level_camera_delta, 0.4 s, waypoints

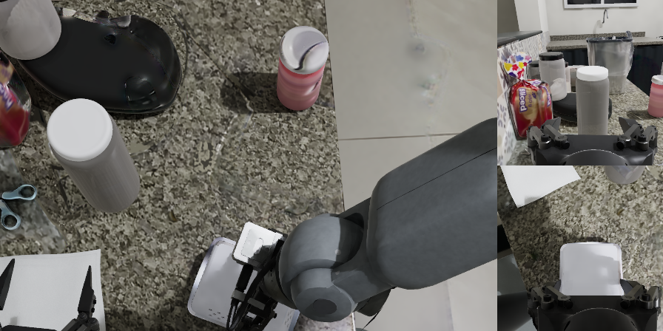R -1 1011 175, -26 96 9, 34 0 94, 89. L -227 862 170, 9 28 96, 100 1 -9, 89. Camera 1072, 0 95 32, 100 0 0

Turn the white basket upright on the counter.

R499498503499500501485
